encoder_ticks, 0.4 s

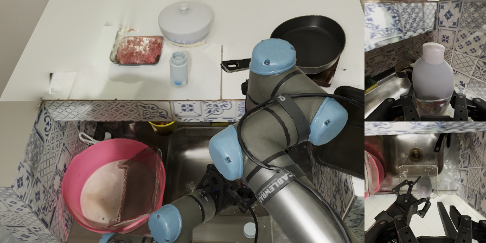R joints -54 -100 -71 -99 91 36, 531 -54 398, 2 1 -100, 0 -100 -1, 73. L joints -93 -104 -130 22 54 23, 554 -41 247, 64 -65 -41, -72 -70 -3, 61. Camera 19 8 1169, 61 13 -78, 9 -99 -9
1435,914,1242,925,3087,2457,73,991,864,570,2294,2659,2306,61

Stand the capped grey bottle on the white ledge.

1434,917,1248,917,3086,2456,73,998,874,570,2284,2658,2307,22
